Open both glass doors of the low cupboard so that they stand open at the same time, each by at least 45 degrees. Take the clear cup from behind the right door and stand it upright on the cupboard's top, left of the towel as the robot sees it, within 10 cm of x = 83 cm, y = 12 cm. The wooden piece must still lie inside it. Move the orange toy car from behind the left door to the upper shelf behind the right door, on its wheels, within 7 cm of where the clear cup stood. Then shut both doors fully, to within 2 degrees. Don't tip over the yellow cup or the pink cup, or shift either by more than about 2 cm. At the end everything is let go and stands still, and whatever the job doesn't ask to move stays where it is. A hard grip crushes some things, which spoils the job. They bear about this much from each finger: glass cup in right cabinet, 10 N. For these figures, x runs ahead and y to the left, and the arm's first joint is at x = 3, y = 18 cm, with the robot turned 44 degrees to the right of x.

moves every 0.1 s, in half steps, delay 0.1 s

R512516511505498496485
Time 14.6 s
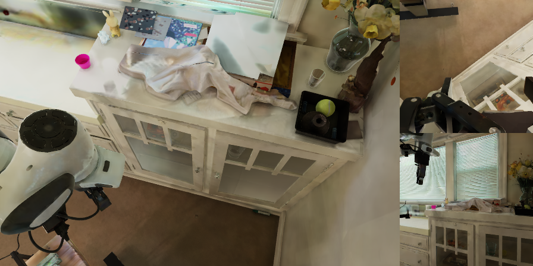C563 R433669297481598504435484575088e385596190

R523532520508496491485
R538554532512492486488
R546570538515490482500
R551578540517488480500
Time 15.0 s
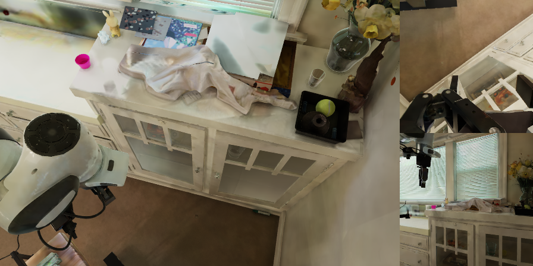C563 R436673300484598509434483573073e386595191

R553582540516488478500
R553580540516486478500
R553580540515486476500
R539560530511488482500
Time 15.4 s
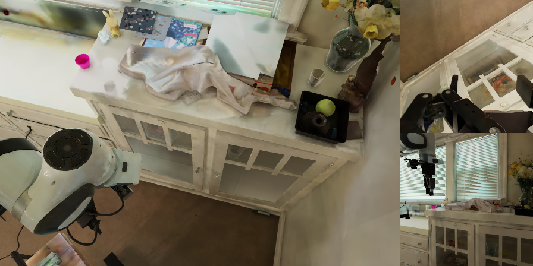C563 R444684307493598518429482568073e388594195

R537560530511488482500
R540560533513488481500
R546568540516488478500
R535558531513490481500
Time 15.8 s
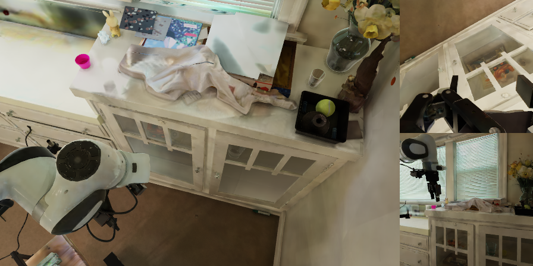C563 R451693313500597525425484564073e391593199

R536562533513488483500
R537564537513488483500
R543568543517488480500
R532558534512490486500
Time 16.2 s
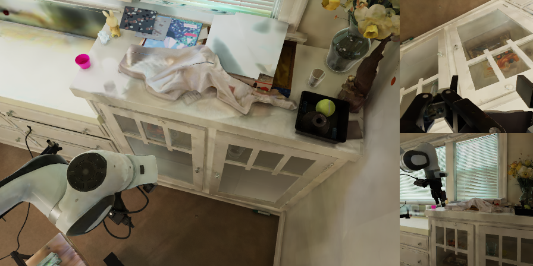C563 R457702318508594532420487559073e396592206

R534562535512490486500
R537562538517490486500
R546568544518488484500
R536560535515490487500
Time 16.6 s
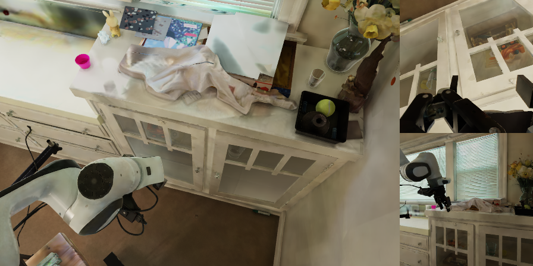C563 R463710323514591539417489555073e403591215

R536560535513490488500
R527542527509494489500
R529528533509494489500
R529524531507494489500
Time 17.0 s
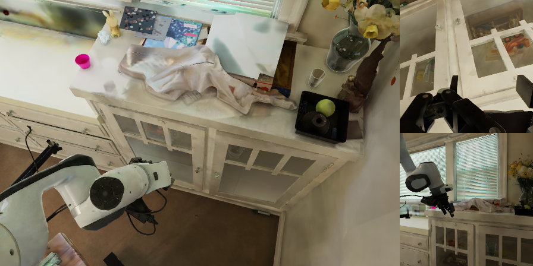C563 R467719326517587546415490551073e411593225

R523520526506494492500
R529522526505494490500
R530524528507494489500
R526522528505494490500
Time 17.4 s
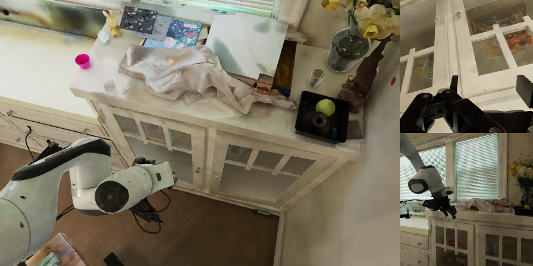C563 R469722328519585548413491549073e412594231

R522520529505496490500
R524526530505494490500
R527528531506494487500
R537538538510494486500
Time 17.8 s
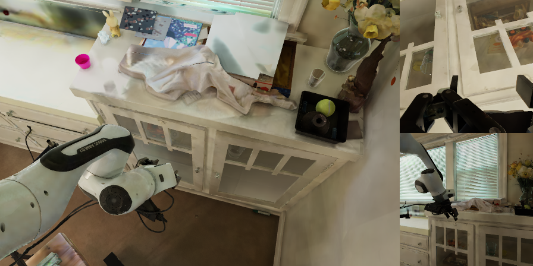C563 R472726331521583552412493547073e414597239

R545542542512492484500
R548542546512492484500
R542536539508492485500
R532530534506494487500
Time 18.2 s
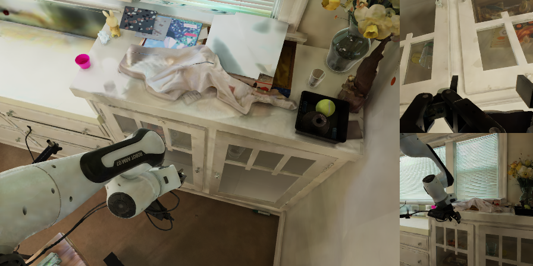C563 R477731334524579557411495545073e417601246

R522524531505494490500
R517518526506496492500
R516514522506496492500
R517512520506496492500
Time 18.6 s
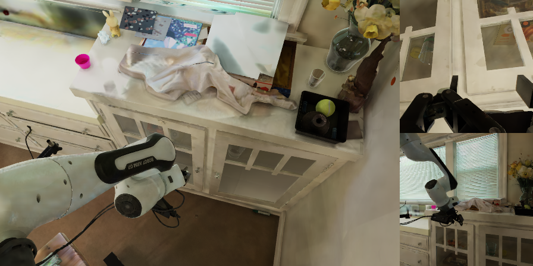C563 R480736337526577559409497542073e418604251

R516510518506496492500
R516510518506498494500
R514510517504498494500
R511506513503498495500
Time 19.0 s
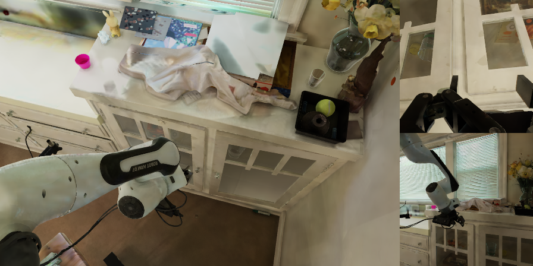C563 R481738339526575561409499541073e418605254

R507502510
R505498509
R503496510
R502494508
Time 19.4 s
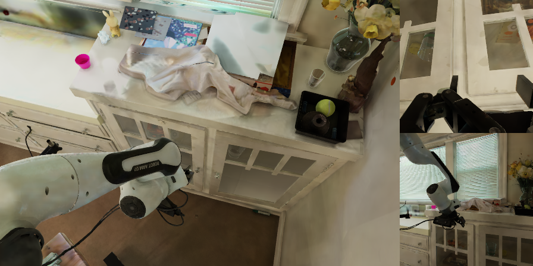C563 R482739340527574561409499541073e418606255

R504494507
R504496505
R503498503
hold
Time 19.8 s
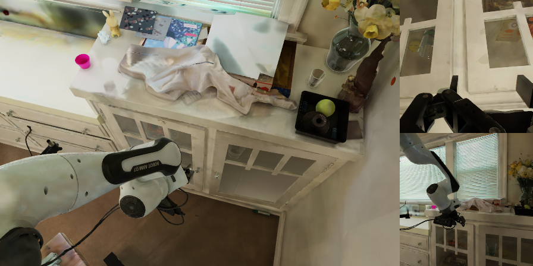C563 R483738340527574562409500540073e418606255

hold
hold
hold
R505514515502498499516
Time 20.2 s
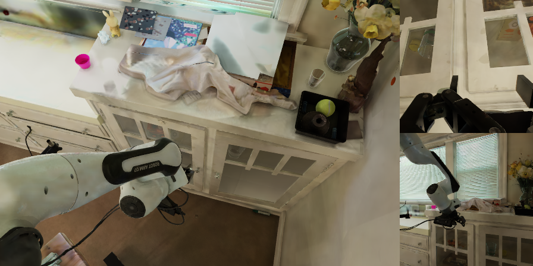C563 R483738341527573562408500540073e418606255

R509528529502498499516
R517548547502496499512
R523566558500494500500
R522560550
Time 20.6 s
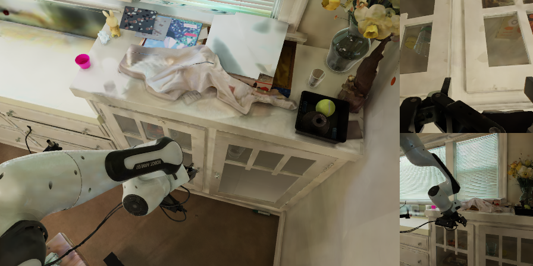C563 R483741345527572564408500538089e418609259

R525566553499496503500
R526568557499496503500
R523554547
R523560552499494504500
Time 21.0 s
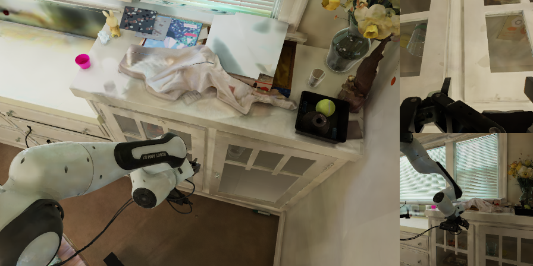C563 R487749352526571565407502536089e419617267

R523566558499494504500
R518556549499494504500
R521562552499494504500
R521568558500494506500
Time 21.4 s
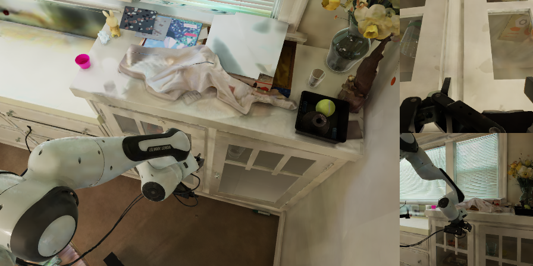C563 R490756359525571566406502533089e421625274

R518556549500496506500
R521562552500496506500
R520562550500496506500
R520558548500496506500
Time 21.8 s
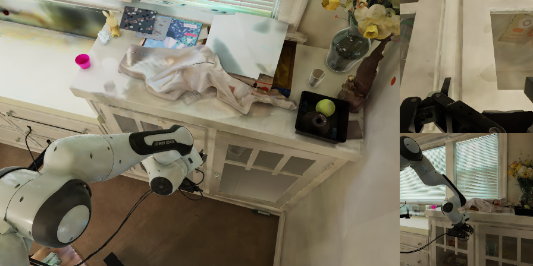C563 R492764367523571567405502530089e423634279

R519552546500498506500
R517544541
R514536537499500504500
R510528526
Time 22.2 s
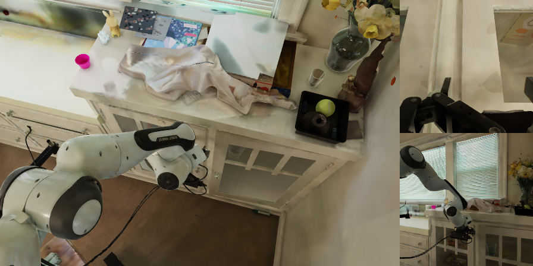C563 R494770373521570568404502528089e424642283

R511522522
R509518516497502505500
R511516513497502505500
R509514510496502506500
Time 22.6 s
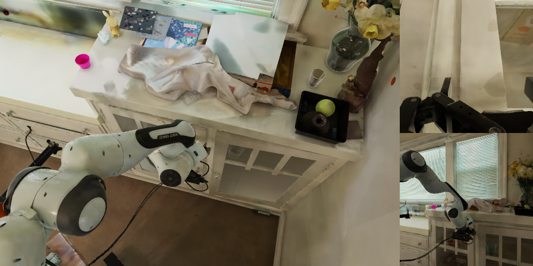C563 R495772377521569569404502527089e425646284

R509514508496504506500
R511516509496504506500
R511516509496504506500
R508514504496504506500
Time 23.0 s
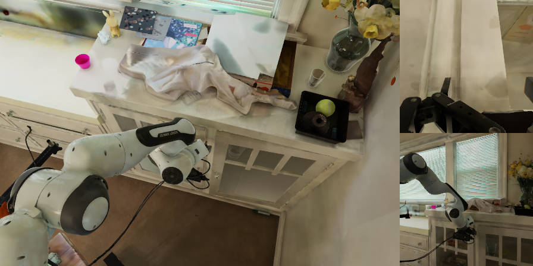C563 R496773380520569569404502526089e426649285

R506512500496504506500
R504510494496504506500
R504508492496504506500
R506508492497504505500
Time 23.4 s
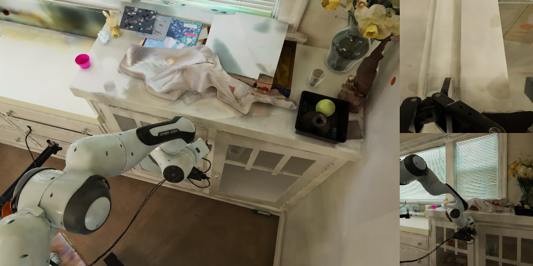C563 R496773381520569569403502526089e426650285

R504508492497504505500
R504506494497504505500
R503504495
hold
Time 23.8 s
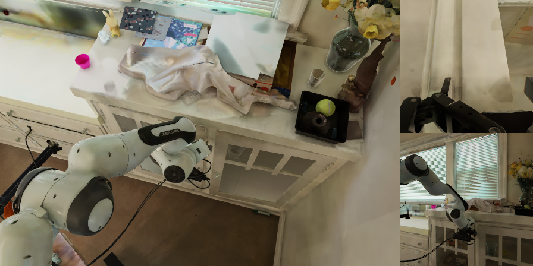C563 R497774380520571568404500528089e427650285

hold
hold
R498500501500500500460
R498500501499500498460
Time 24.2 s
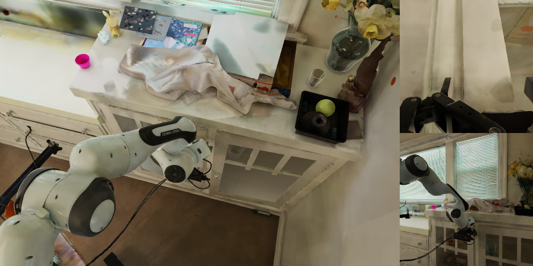C563 R497775380520571568404499528087e428650285

R500500500499500498460
R498500501499500498460
R498498501500500500460
R501496502502500499460
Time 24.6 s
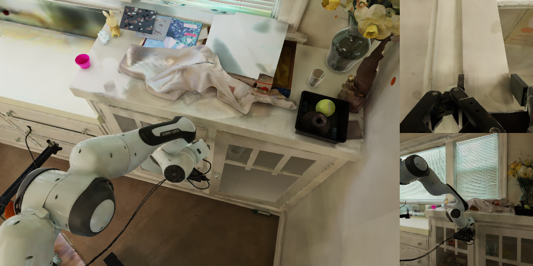C563 R497775379520571567404500528059e428650285

R501496502502500499460
R501496502502500499460
R501496502
R501496502
R501496502
R501496502
R501496502
R501496502
R501496502
R501496502
R501496502
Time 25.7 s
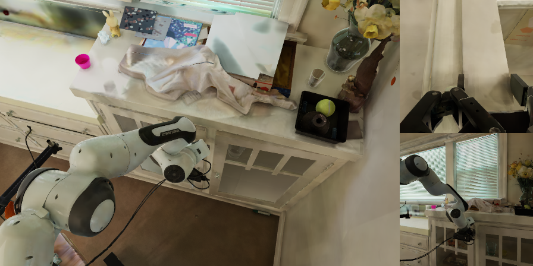C563 R497775379520571567404500528059e428650285

R500496500
R500496500
R500496500
R498496494
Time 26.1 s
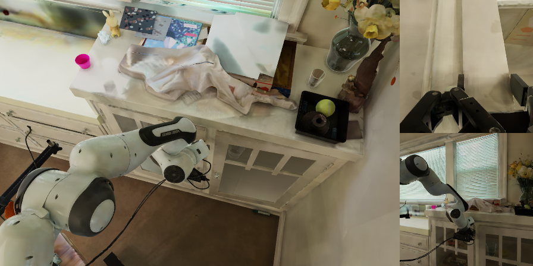C563 R497775380520571568404500529059e428650285

R496496487500502500490
R488496470500508500490
R482496451500512500490
R472494425498518501490
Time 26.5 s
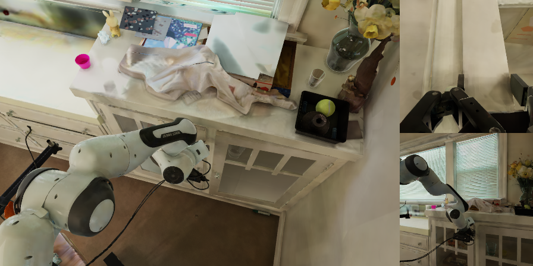C563 R497775379521570568405500530059e427650285

R466494406496522501490
R467494418497518503490
R466494419497516503490
R465494423497514503490
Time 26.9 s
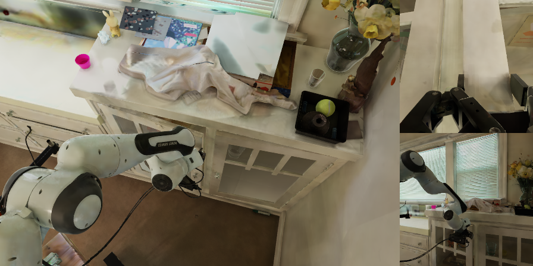C563 R494775371528570566408501539059e422645285

R466494427497514503490
R469494436497510503490e448468496
R472494444499510503490e447474498
R475494449499508503490
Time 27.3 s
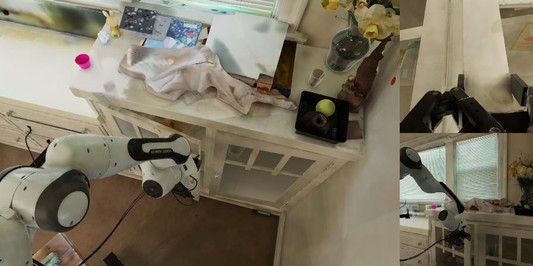C563 R491775363533570563411501545059e417642284

R477494455499506503490
R478494459
R480494462499504503490e453488498
R480494462e449490499
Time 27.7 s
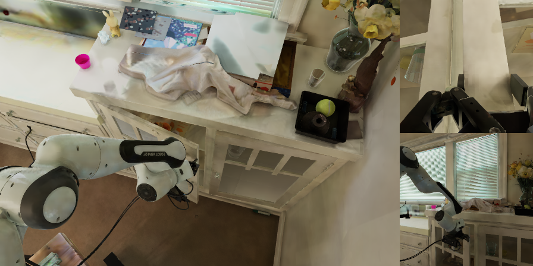C563 R489774359535570562412501548059e411641285

R479494461499504503490
R483494468
R488494475
R490494482e474496498
